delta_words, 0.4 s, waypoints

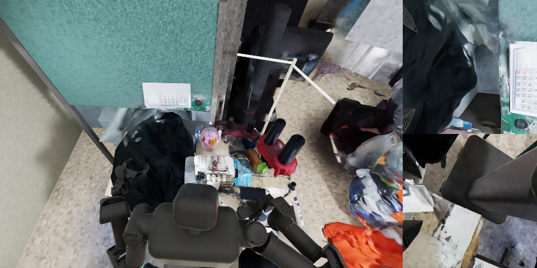R 238 1192 237, -31 94 -14, -40 0 91, 56. L -335 1044 522, 30 26 92, 95 0 -31, 94. Camera 1232, 1 83 56, 100 -1 0

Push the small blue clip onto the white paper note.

R right 12 near 17 tipaway 14 cw 4 tipleft 1 close 7
